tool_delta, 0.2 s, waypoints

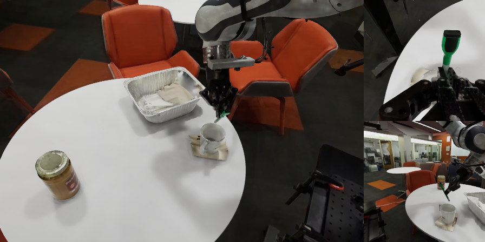R 171 525 555, 15 81 -57, -97 0 -25, 9. Camera 729, 6 72 70, 100 -8 0

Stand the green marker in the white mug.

R483501502500499500491
